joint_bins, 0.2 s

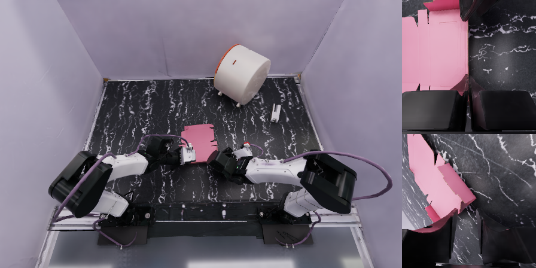R joints 61 87 37 -13 32 105, 215 -51 36, 66 8 -74, -57 -60 -57, 35. L joints -32 84 27 10 38 43, 215 71 30, 14 -81 -57, -99 -6 -15, 1. Camera -127 16 856, 51 0 -86, -1 -100 0

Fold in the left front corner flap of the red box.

132 122 130 116 128 131 94 128 127 128 127 128 128 0
